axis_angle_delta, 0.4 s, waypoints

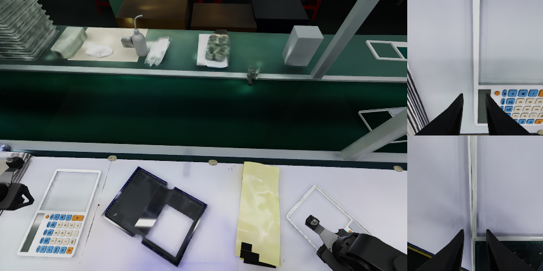R 191 -334 22, -1 -1 -100, 63 -77 0, 28. L 326 567 67, 0 0 -100, -4 -100 0, 28. Base. Camera 220 23 651, 50 -1 -86, 0 -100 1

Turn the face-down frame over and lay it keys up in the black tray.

right position: 0.0 0.0 -0.2; rotation: 0.99 -0.10 0.04 0.1; gripper: 2.8
left position: 0.0 -0.1 1.1; rotation: 0.85 0.45 -0.27 0.3; gripper: 2.8
base: 0.0 0.0 0.0
